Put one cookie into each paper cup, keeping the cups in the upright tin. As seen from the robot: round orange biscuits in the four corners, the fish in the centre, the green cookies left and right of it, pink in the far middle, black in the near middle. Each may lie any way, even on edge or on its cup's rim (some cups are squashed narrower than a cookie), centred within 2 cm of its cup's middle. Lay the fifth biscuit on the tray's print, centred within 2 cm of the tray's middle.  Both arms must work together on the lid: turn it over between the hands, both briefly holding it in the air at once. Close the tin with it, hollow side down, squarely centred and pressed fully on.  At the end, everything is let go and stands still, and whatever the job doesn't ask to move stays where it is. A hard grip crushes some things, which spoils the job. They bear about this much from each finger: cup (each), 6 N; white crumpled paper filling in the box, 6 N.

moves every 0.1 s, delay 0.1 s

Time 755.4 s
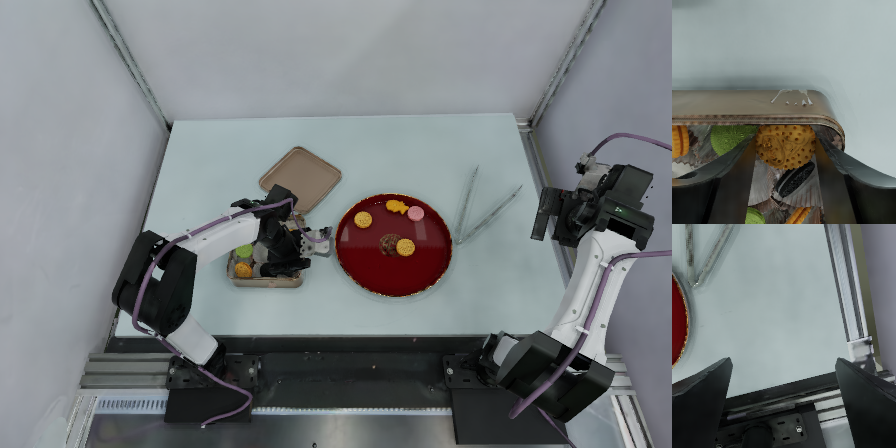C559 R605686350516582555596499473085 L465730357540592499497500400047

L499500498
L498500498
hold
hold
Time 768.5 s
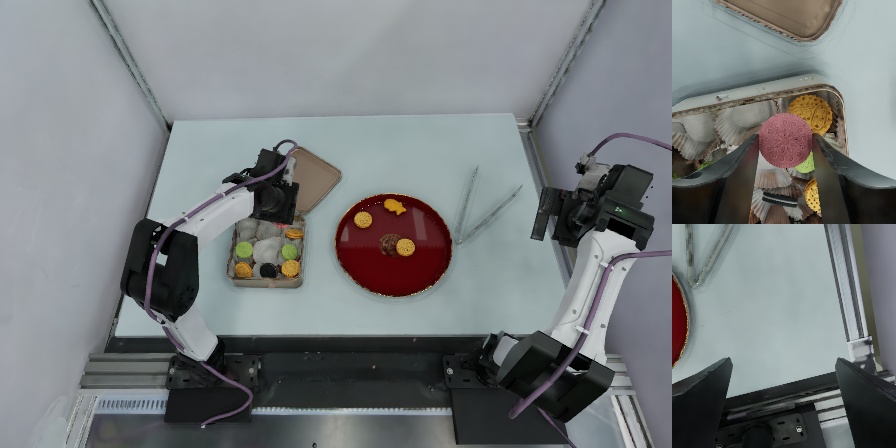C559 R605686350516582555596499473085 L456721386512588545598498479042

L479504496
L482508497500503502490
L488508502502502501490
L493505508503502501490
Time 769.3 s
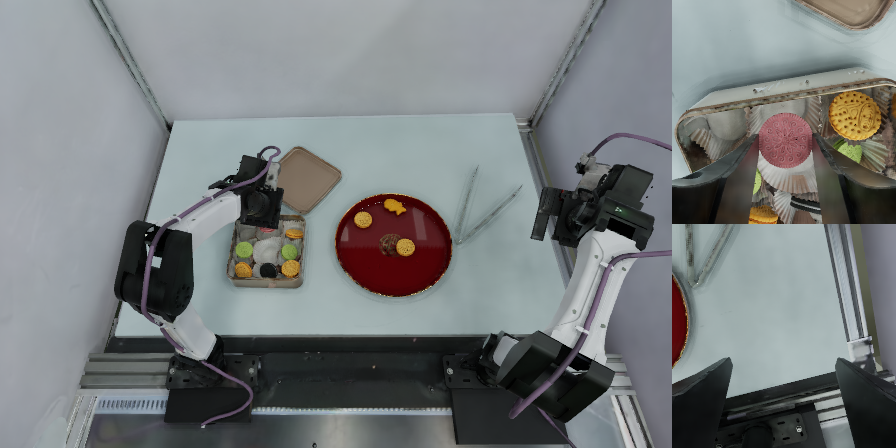C559 R605686350516582555596499473085 L448726386510589545598499480042

L499508505
L499507505
L499505504
L499502502
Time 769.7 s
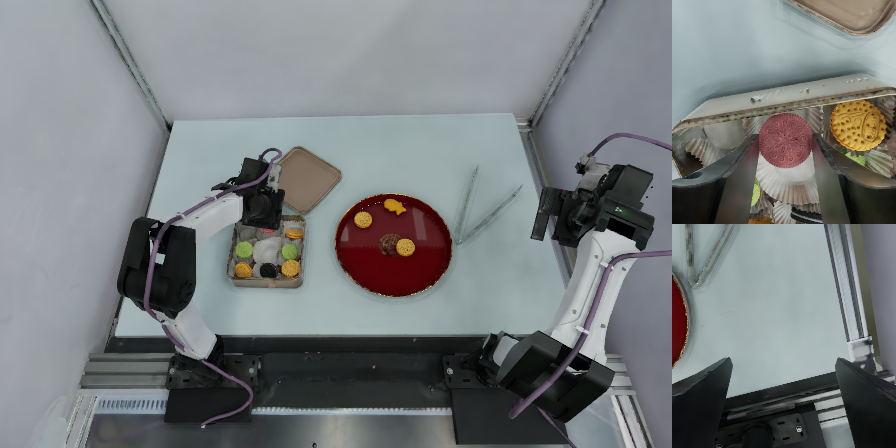C559 R605686350516582555596499473085 L448729387510588546598499480042

L498500501
L498500501
L498500500
L498500500
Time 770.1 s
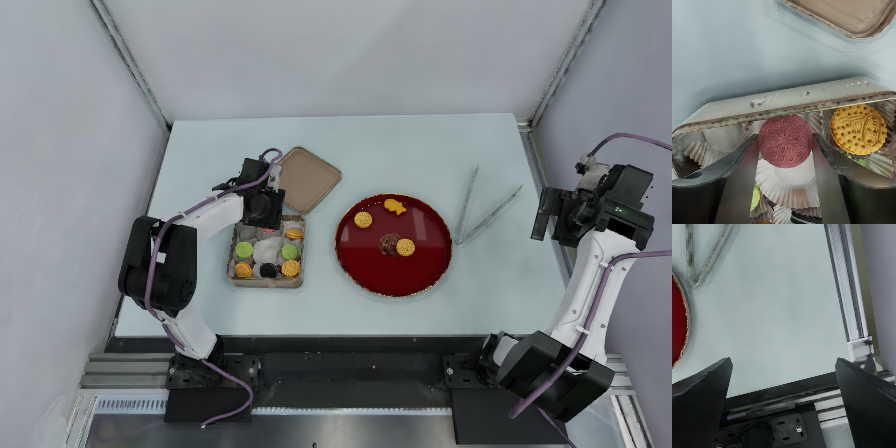C559 R605686350516582555596499473085 L448729387510588546598499480042

L498500499
L498500500
L498500499
L498500499
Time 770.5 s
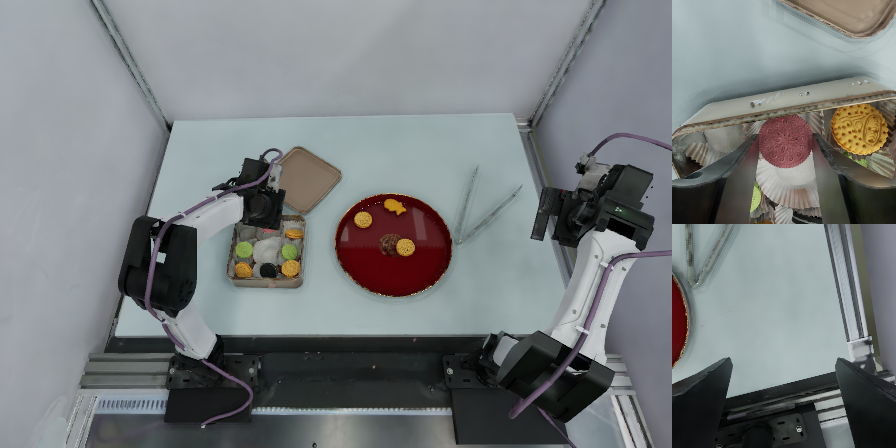C559 R605686350516582555596499473085 L448729387510588546598499479042

hold
L499500499499500500514
L499500499499500500506
L500486497
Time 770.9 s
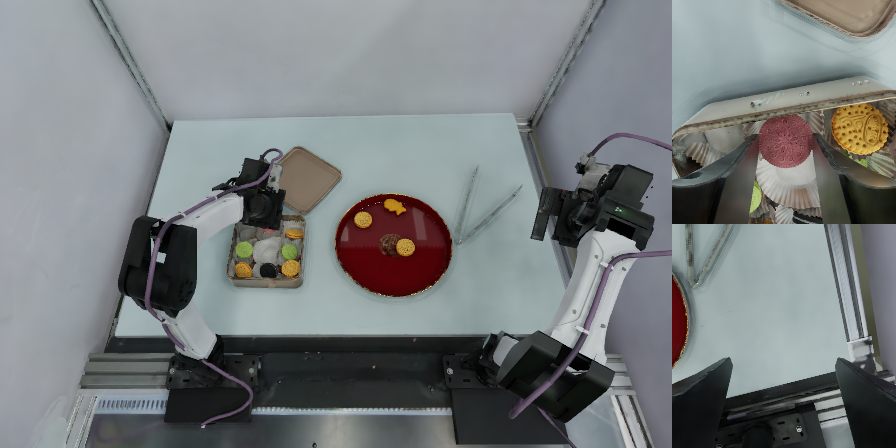C559 R605686350516582555596499473085 L448729387510588546598500478048

L500473495
L507464495
L515453500502499499500
L529459505503497499500
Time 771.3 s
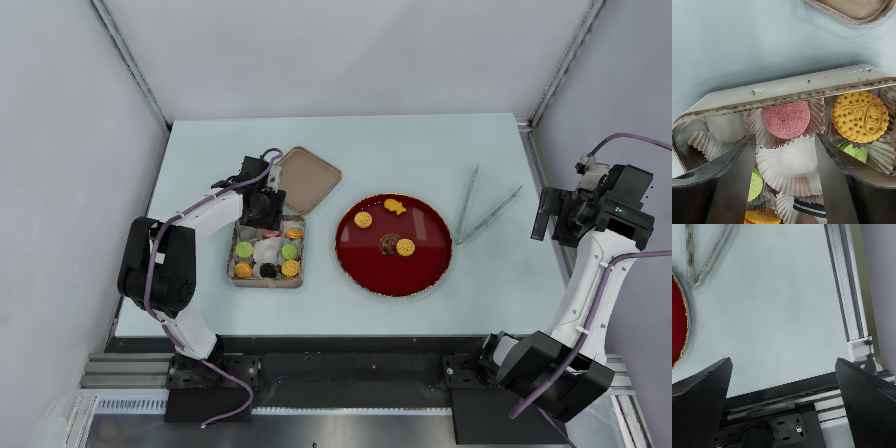C559 R605686350516582555596499473085 L448727386510590543598500478048

L539471505502496499500
L543485505500493499500
L541496506497491500500
L539501507496489500512
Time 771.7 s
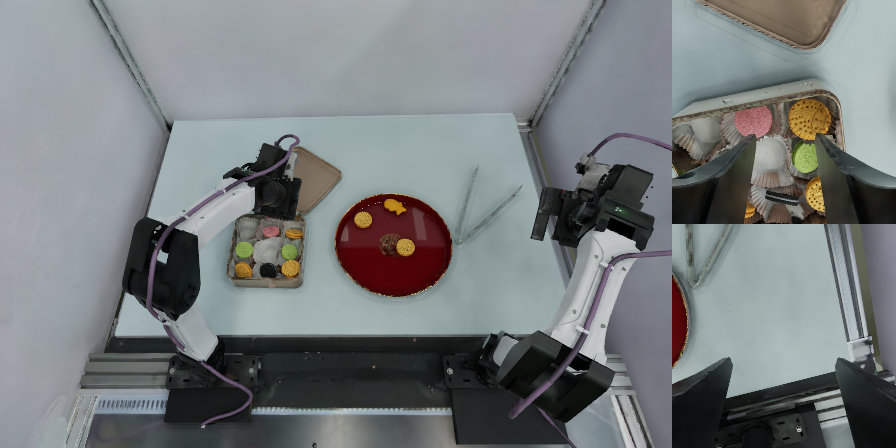C559 R605686350516582555596499473085 L460719388511588546597500477048

L539499508497488500512
L540496508499488500509
L541495508499488500500
L541497507499488500500
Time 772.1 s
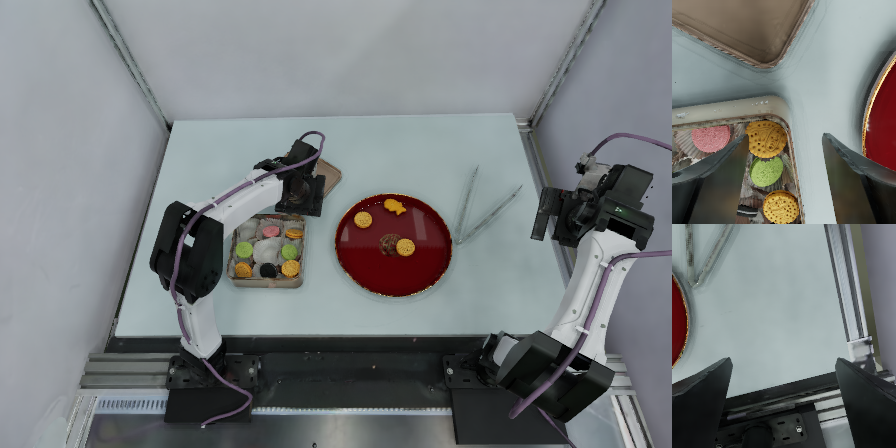C559 R605686350516582555596499473085 L473721391508590543599499484060

L540500506498488500500
L538503505498488501500
L538504504498488501500
L538505504498488501500
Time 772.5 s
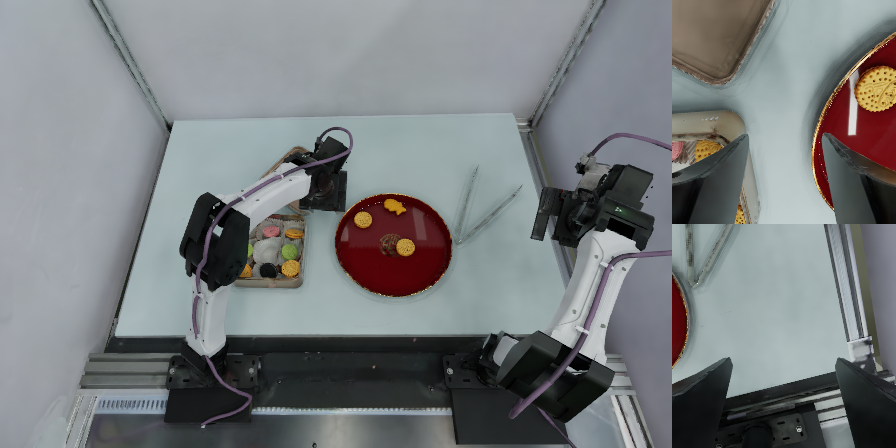C559 R605686350516582555596499473085 L486723393505591542600499491060

L537506503498489501500
L524503501499491501500
L520504499499492501500
L517503499499492502500
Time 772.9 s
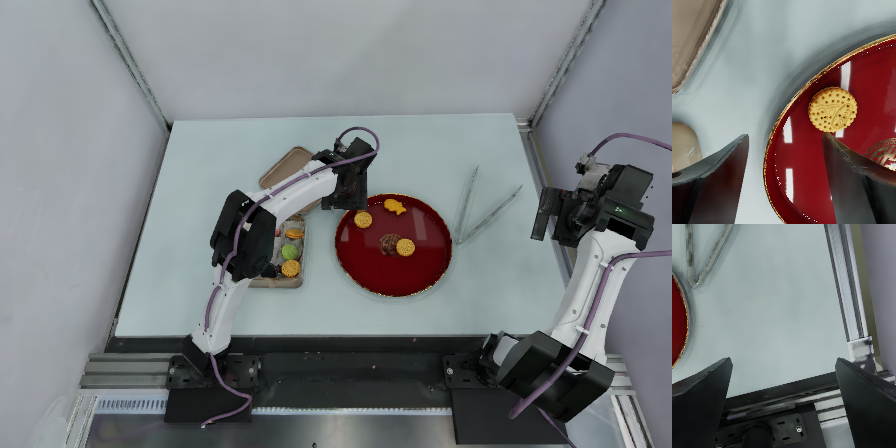C559 R605686350516582555596499473085 L498727395503591540600498497060

L521502503501493501500
L516501501501495501500
L512503497500496502500
L510500498500496502500
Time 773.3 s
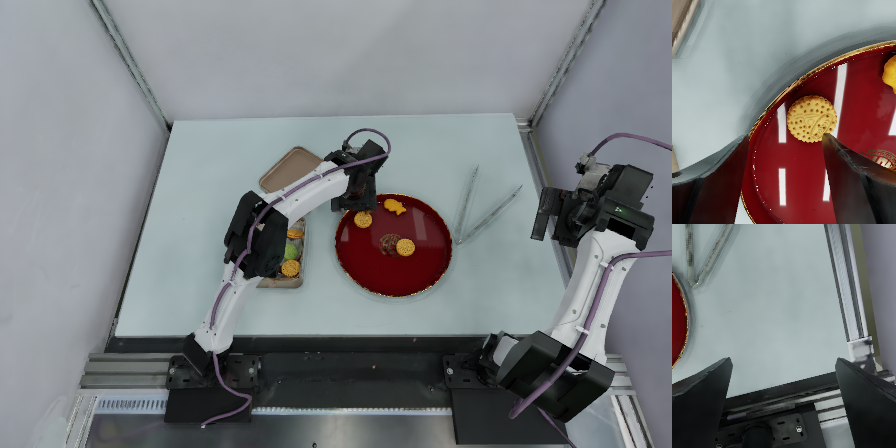C559 R605686350516582555596499473085 L503729396501592540600498500060

L511499502501496501500
L510500500501496501500
L509501498500497502500
L509500499501497502500
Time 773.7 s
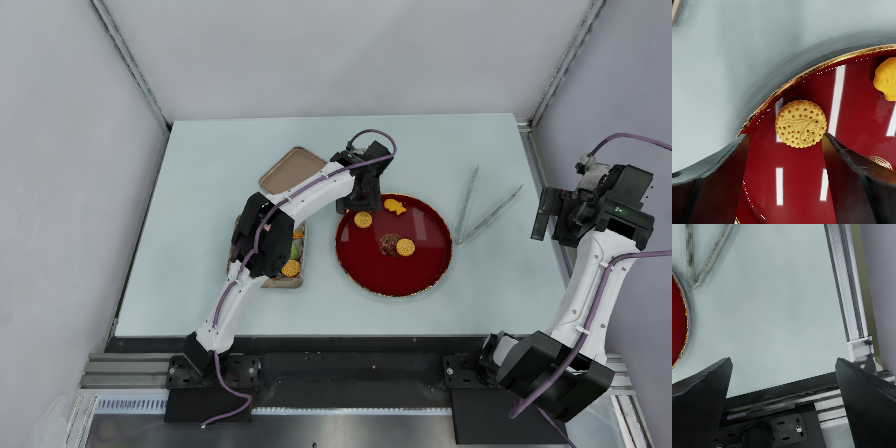C559 R605686350516582555596499473085 L506731396501592539600498501060

L510499499501497501500
L508499498501497501500
L505497498501497501500
L503495499501497501500
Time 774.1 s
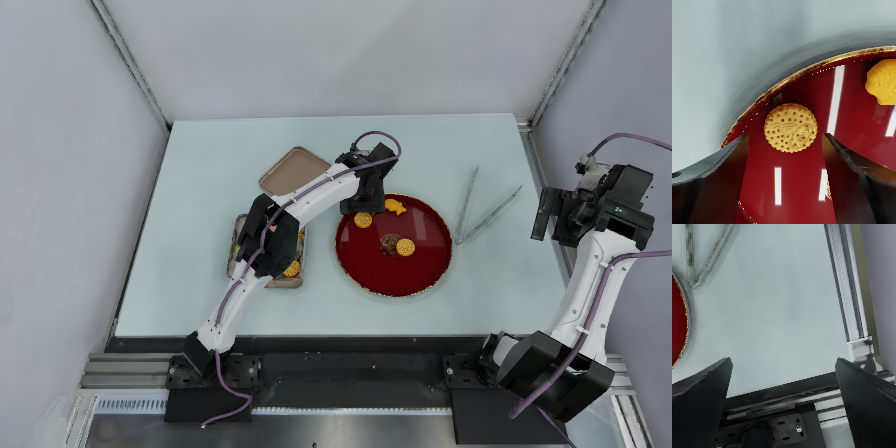C559 R605686350516582555596499473085 L509733397501592539600498502060

L502495499501498502500
L502495499501498502500
L502495499501498502500
L501496498
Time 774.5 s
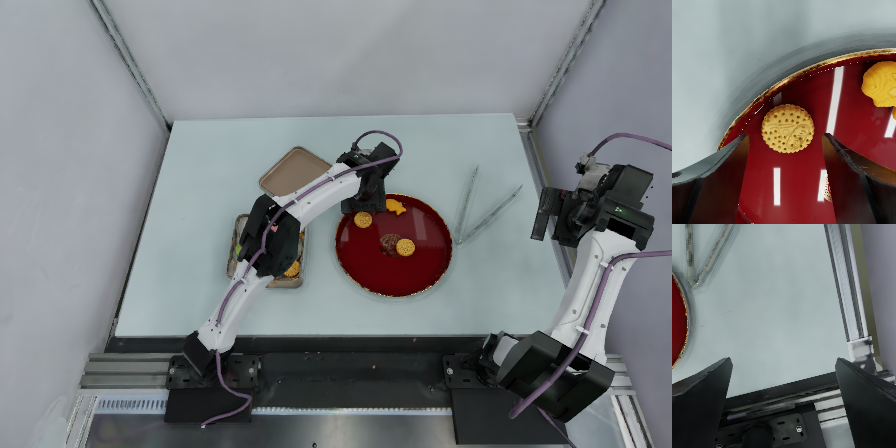C559 R605686350516582555596499473085 L509732397500592540600499503060

L500498498
hold
hold
hold
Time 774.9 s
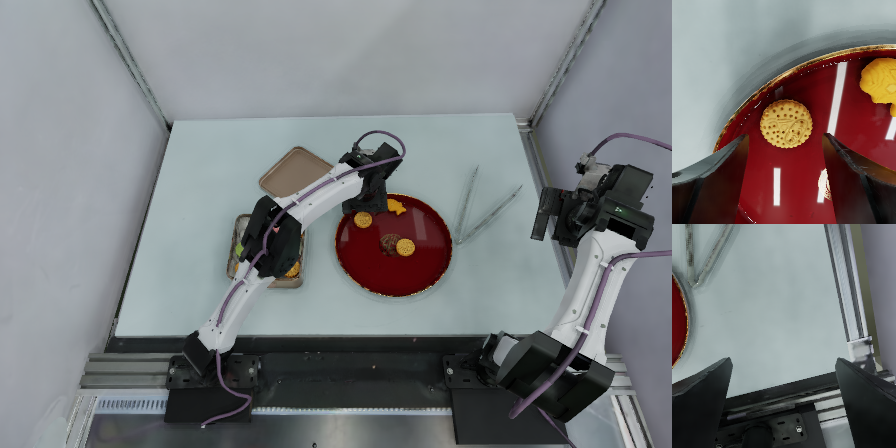C559 R605686350516582555596499473085 L509731396498592540600500504060

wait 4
L500505501
L501509501
L501513501
L501514501
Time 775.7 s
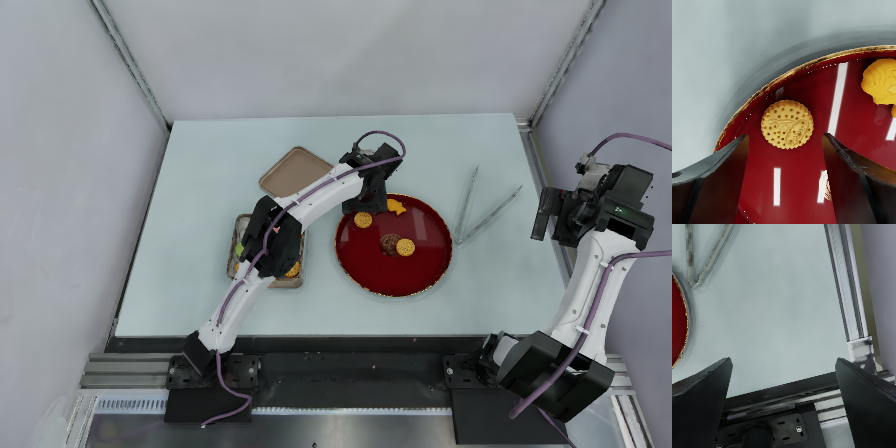C559 R605686350516582555596499473085 L509732396498592540600500504060

L500517500
L499518500
L499519499
L499518500
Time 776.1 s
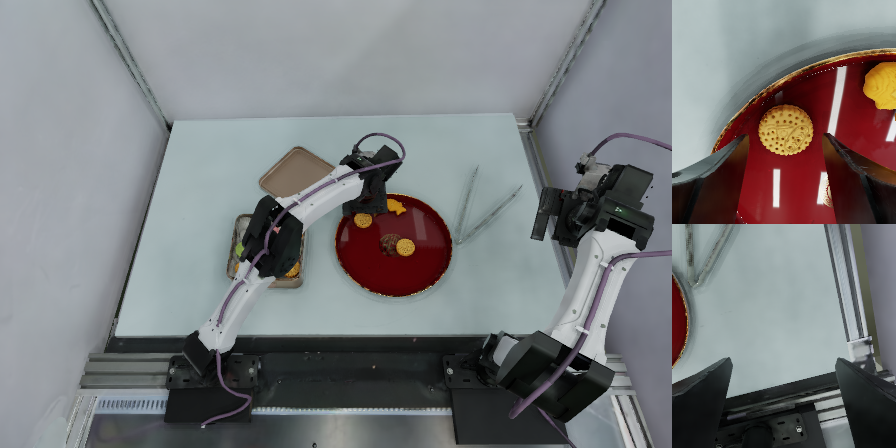C559 R605686350516582555596499473085 L509734396498592540600500504060

L500515500
L500511501
L500509500
L499509500
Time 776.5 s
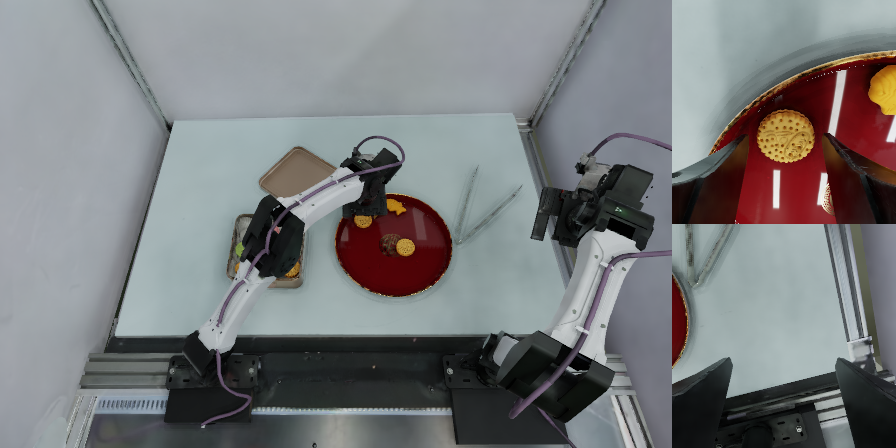C559 R605686350516582555596499473085 L510736396498592540600500504060

L499509499
L499508499
L499507499
L500504500
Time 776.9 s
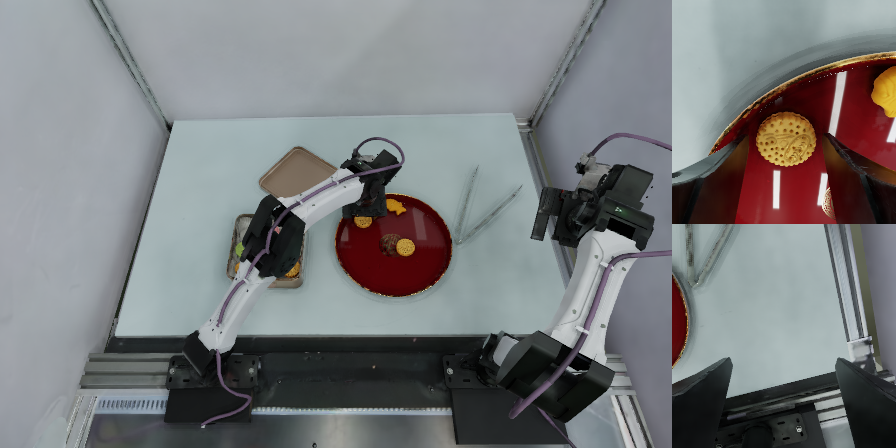C559 R605686350516582555596499473085 L509738396498592540600500504060

hold
hold
hold
hold
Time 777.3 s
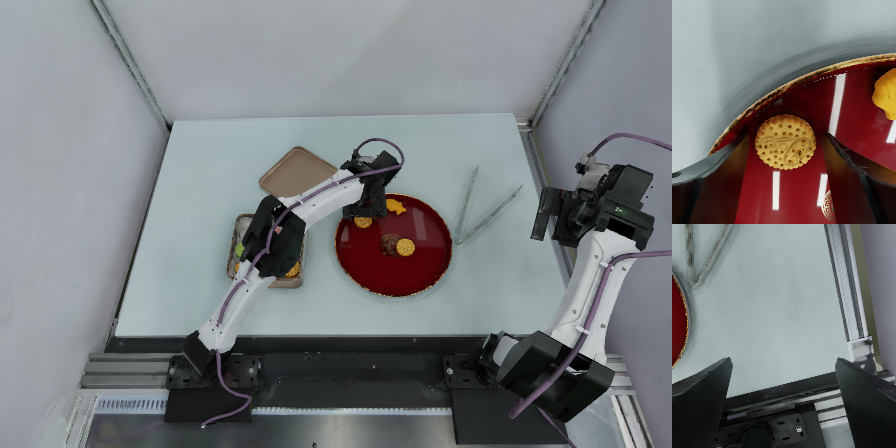C559 R605686350516582555596499473085 L510738396498591540600500504060

hold
L499500499500500500478
L499500499500500500478
L499485499500500500484
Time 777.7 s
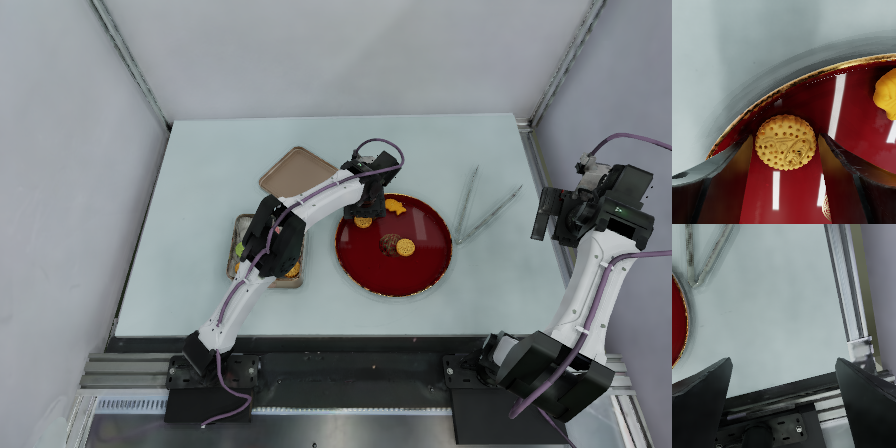C559 R605686350516582555596499473085 L509738396498592540600500504050

L499470499500500500492
L495458498500505500492
L491447498501509499492
L478453494500517500490
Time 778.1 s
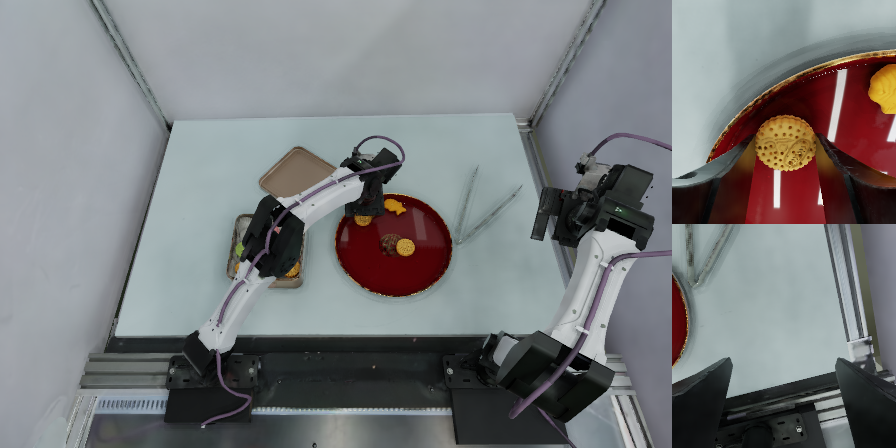C559 R605686350516582555596499473085 L509736396498592540600501503047

L469451491501523499490
L464455491502527497490
L469459498504529494490
L476466502505531493490
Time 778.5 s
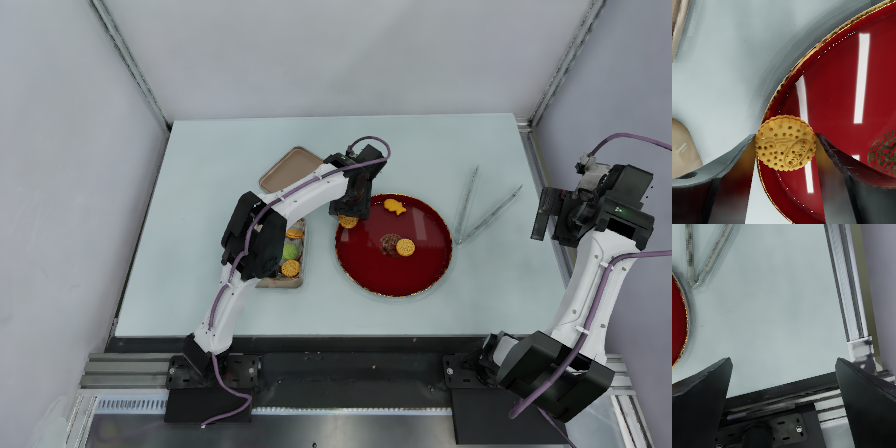C559 R605686350516582555596499473085 L498729391501594535599505485047

L481472501505533494490
L483475499505534494490
L483475499505534494490
L484473499505534494490
